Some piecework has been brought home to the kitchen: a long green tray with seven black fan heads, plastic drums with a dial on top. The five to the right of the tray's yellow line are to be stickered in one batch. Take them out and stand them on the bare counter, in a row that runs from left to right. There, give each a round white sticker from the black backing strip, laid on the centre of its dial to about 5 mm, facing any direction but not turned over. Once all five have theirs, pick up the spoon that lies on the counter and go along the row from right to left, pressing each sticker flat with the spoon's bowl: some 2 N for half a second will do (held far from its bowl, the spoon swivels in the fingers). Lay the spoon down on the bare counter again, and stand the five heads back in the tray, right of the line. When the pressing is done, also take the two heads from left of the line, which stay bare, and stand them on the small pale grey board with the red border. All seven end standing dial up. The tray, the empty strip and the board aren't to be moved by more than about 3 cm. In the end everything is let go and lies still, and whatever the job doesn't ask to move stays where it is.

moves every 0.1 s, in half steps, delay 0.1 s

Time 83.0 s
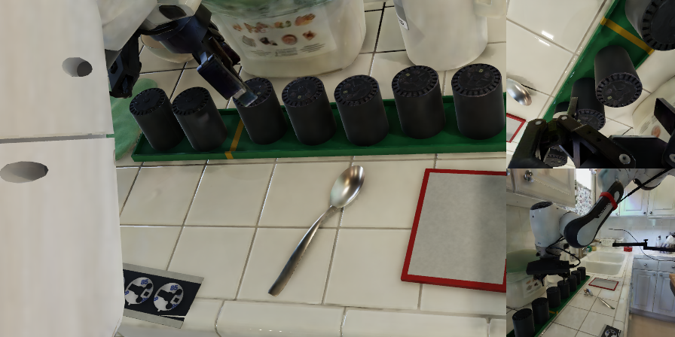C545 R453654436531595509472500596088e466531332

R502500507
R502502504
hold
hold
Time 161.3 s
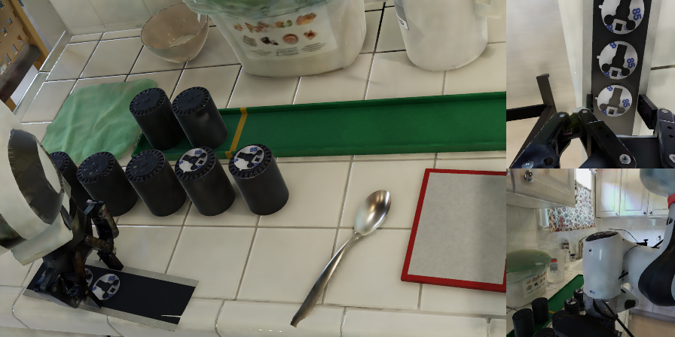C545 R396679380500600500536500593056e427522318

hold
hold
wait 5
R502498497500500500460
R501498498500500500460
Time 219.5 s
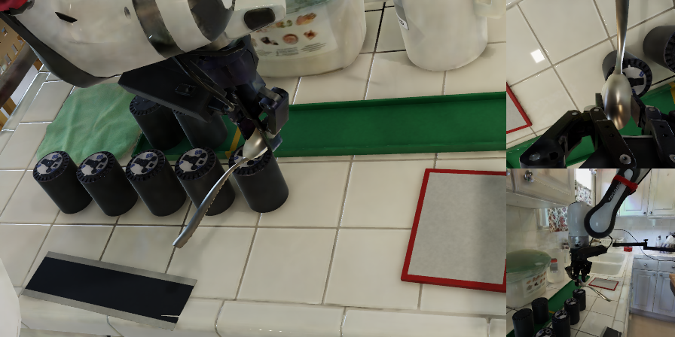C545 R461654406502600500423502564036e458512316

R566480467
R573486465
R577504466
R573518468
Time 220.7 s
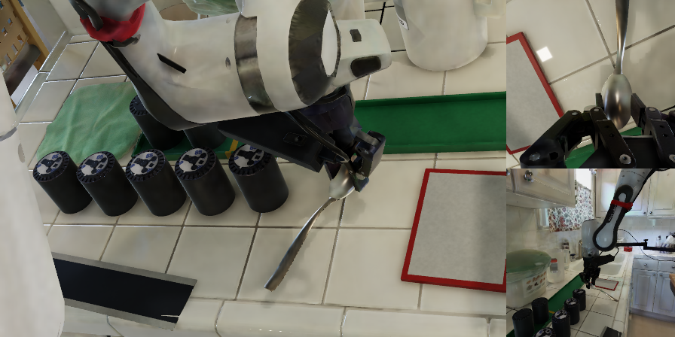C545 R482671397502600500423502564036e467518322

R498518516
R498512516
R498508516
R498502516
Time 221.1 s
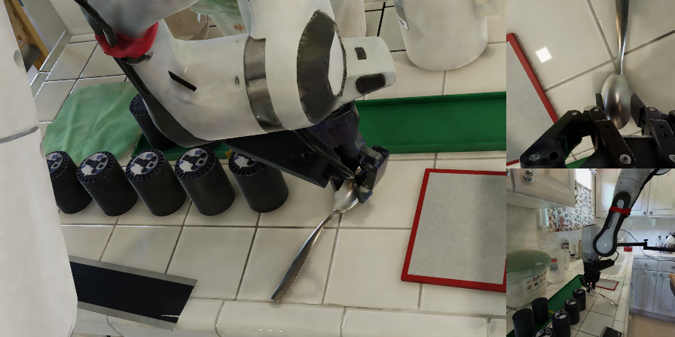C545 R482676397502600500423501564036e468522325

R496500515
R497502513
R497500513
R497498513
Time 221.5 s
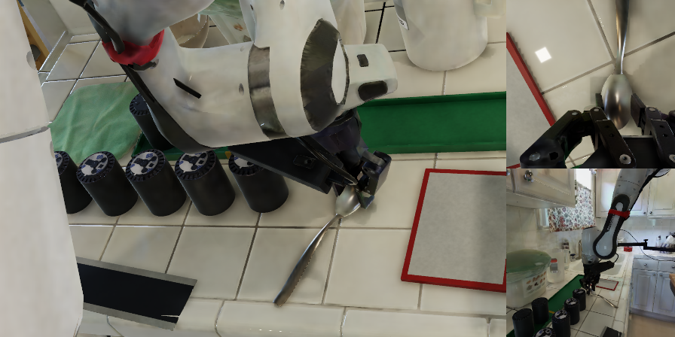C545 R482678397502600500423501564036e468523326

R497500513
R497500513
R497500513
R497500513
R497500513
R497500513
R495500509
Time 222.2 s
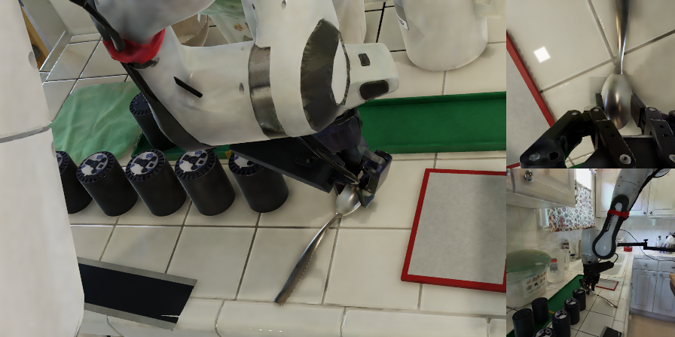C545 R482678398501600500422501563036e468524326

R496500505
hold
hold
R497500498
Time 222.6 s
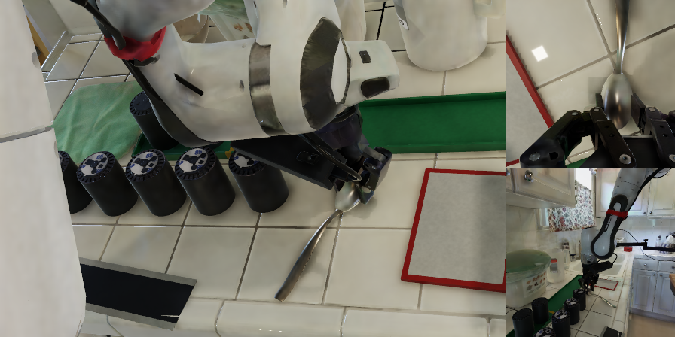C545 R482678399500600501422500563036e468524327

R498500496
R498500496
R498500496
R498500496
R498500496
R498500496
R498498496497500500540
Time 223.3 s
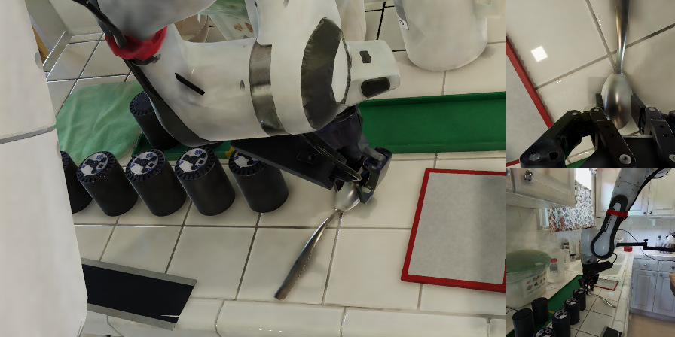C545 R482678399500600501422499563036e469524327

R498498496497500500540
R498498496497500500540
R503492500500500500540
R508442503501502498535
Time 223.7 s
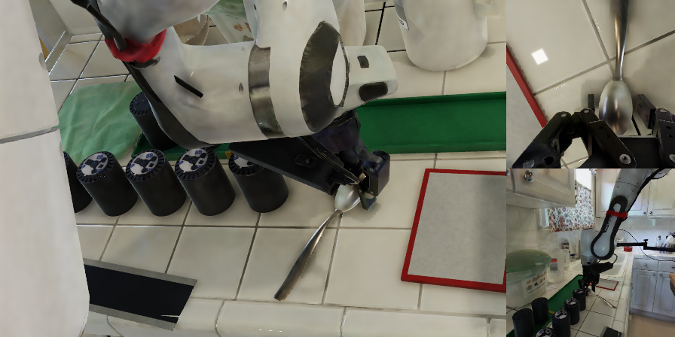C545 R481680398499600499422500563062e468524326

R508396503501502498526
R507352501501502498518
R504324495501502498509
R482356491505514491500
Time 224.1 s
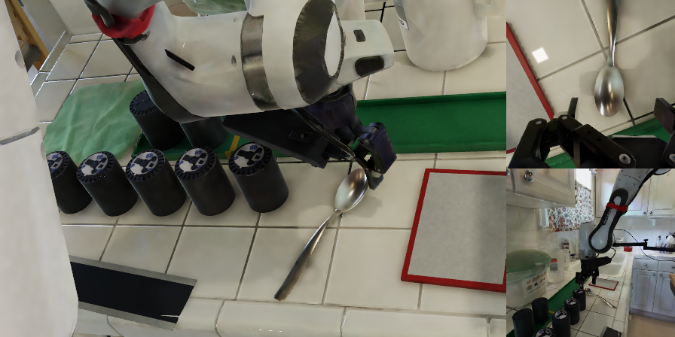C545 R482669401499600500422500563088e467520323

R459400484505528484500
R435446483507540478500
R423474486508546473500
R421486494512548471500
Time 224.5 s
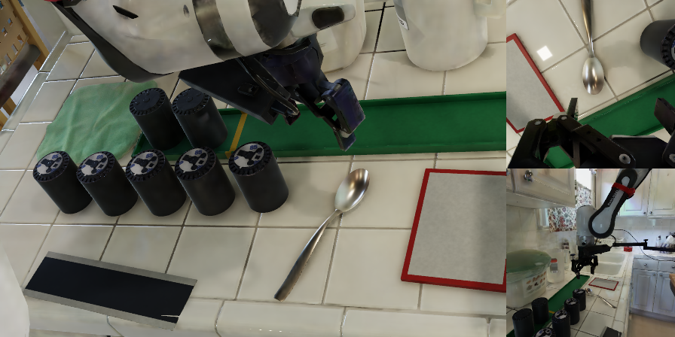C545 R476655403505600502431502572089e461511315

R425486502516548472500
R431490510521548473500
R435496513522546474500
R438504515525546474500
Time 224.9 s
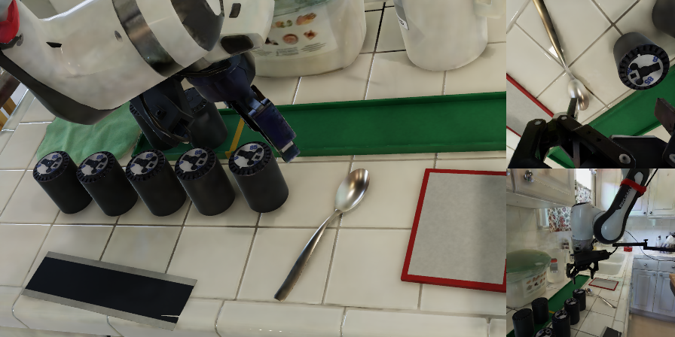C545 R462654404519598504450506586089e449511315

R437512519525546474500
R460510519520532480500
R482504519515520487500
R507496518509510492500
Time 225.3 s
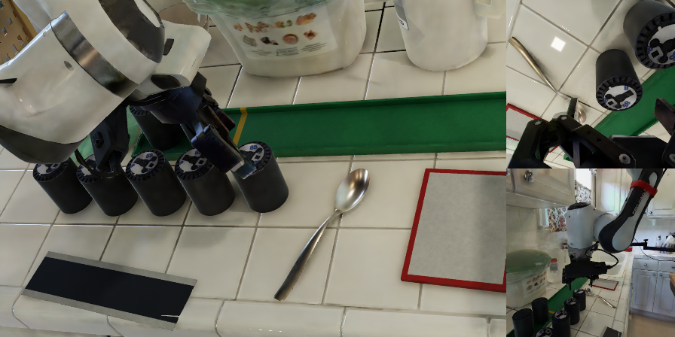C545 R451656405529595507468503595089e439513315

R519490515508506493500
R519488512506504495500
R511490509506502495500
R504492505505502496500
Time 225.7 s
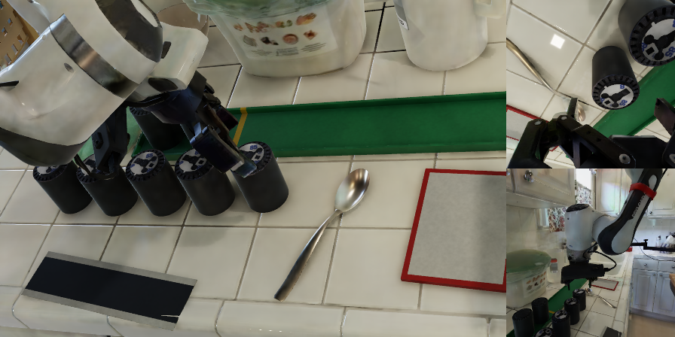C545 R453656406531595508472501596089e437515315

R496494502
R494498501
hold
hold
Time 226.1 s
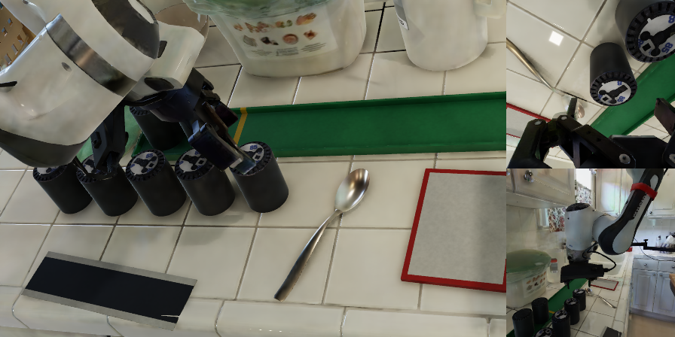C545 R453655407533594509472500596089e436515315

hold
R502500497
R501502496
R499502494
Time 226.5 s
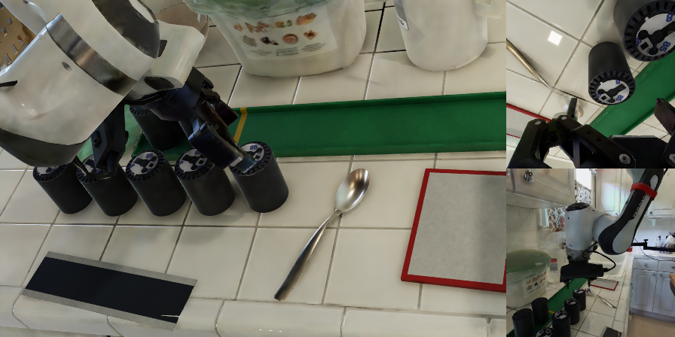C545 R453655407533594510472500596089e436514315

R499502494
hold
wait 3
R500528500
R500558500
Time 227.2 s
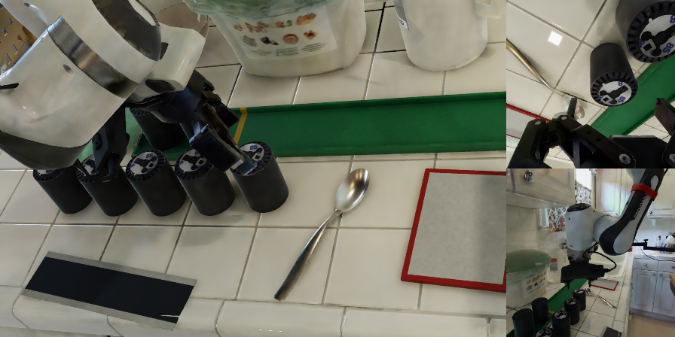C545 R453656407533594510472500596089e436515315

R502582501
R502578504
R501562506
R499536512
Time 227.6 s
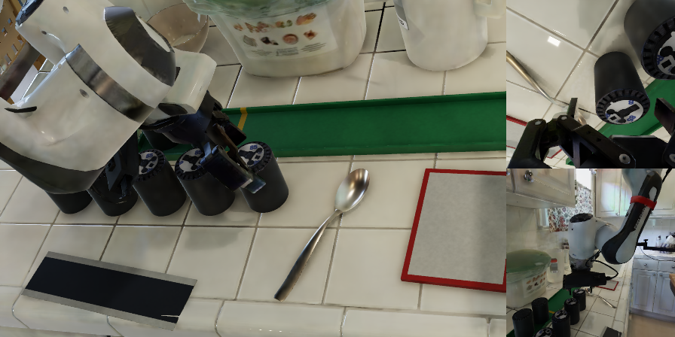C545 R453664405533594510471500596089e434518318

R497518518
R495508519
R495506516
R496506515499502502460
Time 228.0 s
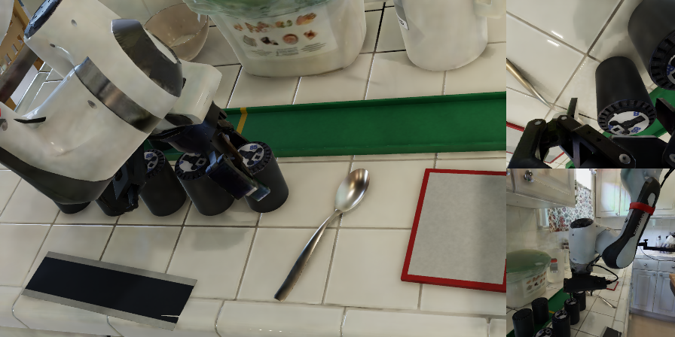C545 R454667405533594510471500596089e433521320

R496506512499502502460
R497506510499502502460
R498504506497502500460
R499502502497502500460
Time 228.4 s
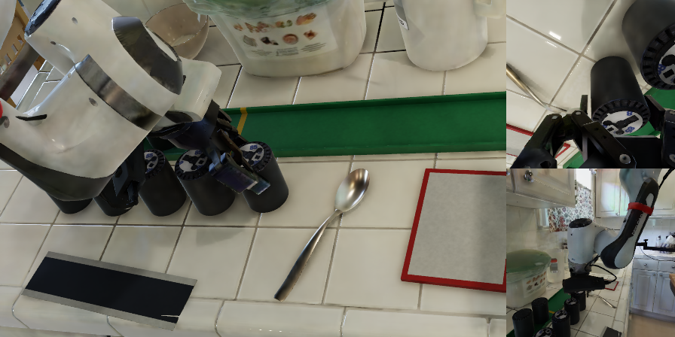C545 R453667407533594511471499596061e434521320

R498500499498502499460
R500462497498500499460
R501422496498500499460
R526410500
